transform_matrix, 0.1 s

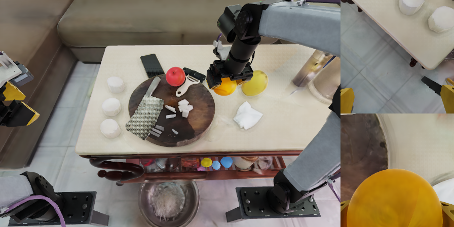R 338 -197 126, 15 4 -99, 19 -98 -1, 69. L 225 371 173, 34 -34 -88, -71 -70 0, 85. Camera -77 -4 549, 58 -2 -82, -3 -100 1
right matrix: 0.971 0.190 0.148 0.338 0.186 -0.982 0.042 -0.197 0.153 -0.013 -0.988 0.126; gripper: 0.069
left matrix: 0.617 -0.710 0.339 0.225 -0.624 -0.704 -0.339 0.371 0.480 -0.002 -0.877 0.173; gripper: 0.085

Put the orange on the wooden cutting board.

right matrix: 0.967 0.147 0.210 0.369 0.139 -0.989 0.050 -0.142 0.215 -0.019 -0.976 0.125; gripper: 0.028
left matrix: 0.618 -0.710 0.337 0.225 -0.623 -0.704 -0.340 0.371 0.479 0.000 -0.878 0.173; gripper: 0.086
